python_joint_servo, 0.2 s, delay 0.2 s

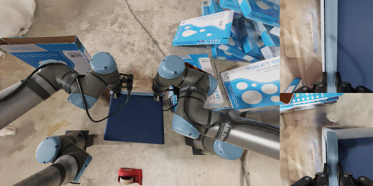R joints -22 -84 -117 -68 89 -198, 289 -102 388, 1 0 -100, -100 8 -1, 16. L joints -121 -84 -116 -69 92 63, 305 119 388, 2 0 -100, -100 7 -2, 16. Camera 95 -2 968, 33 -1 -94, -1 -100 0
right.servo_j([-0.383, -1.457, -2.034, -1.188, 1.549, -3.452])
right.gripper.move(0.016)
left.servo_j([-2.105, -1.465, -2.024, -1.208, 1.608, 1.105])
left.gripper.move(0.016)

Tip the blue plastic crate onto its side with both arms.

right.servo_j([-0.426, -1.496, -2.020, -1.169, 1.566, -3.494])
right.gripper.move(0.000)
left.servo_j([-2.086, -1.507, -2.004, -1.199, 1.601, 1.123])
left.gripper.move(0.000)
